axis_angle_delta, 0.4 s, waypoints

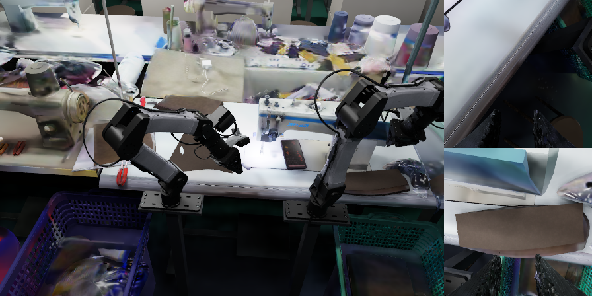R 165 -474 194, 31 18 -93, 9 -98 -16, 29. L 101 26 91, -5 -58 -81, -70 -56 44, 28. Camera -776 5 986, 74 6 -67, 9 -100 0

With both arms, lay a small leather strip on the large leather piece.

right position: -1.4 -3.6 -2.6; rotation: 0.65 0.47 0.60 4.4; gripper: 2.8
left position: 2.7 -8.4 1.7; rotation: -0.03 -0.96 -0.27 14.4; gripper: 2.8
